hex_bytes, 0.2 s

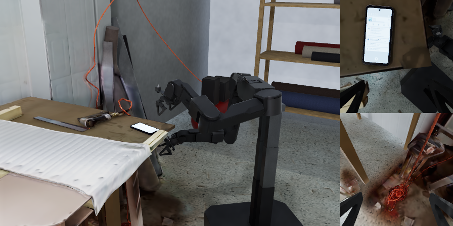R -65 1030 2123, -84 54 -7, -16 -13 98, 99. L -26 670 1866, -31 92 24, 60 0 80, 100. Base. Camera 790, 0 34 94, 100 0 0

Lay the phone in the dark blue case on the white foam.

80080080080080080001D80080080080080080001D87E8157EC
